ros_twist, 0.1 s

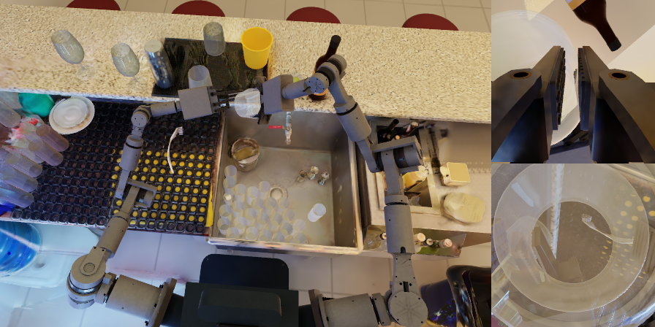R 589 8 775, 35 47 -81, -88 -13 -45, 77. L 625 53 771, 27 -96 4, 76 24 61, 8. Camera 20 -3 1602, 39 2 -92, 7 -100 1

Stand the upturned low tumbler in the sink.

right_twist: {linear: {x: 0.001, y: 0.005, z: 0.019}, angular: {x: -0.28, y: 0.00, z: 0.03}}
right_gripper: {position: 0.036}
left_twist: {linear: {x: 0.000, y: 0.000, z: -0.001}, angular: {x: -0.28, y: 0.00, z: 0.03}}
left_gripper: {position: 0.000}
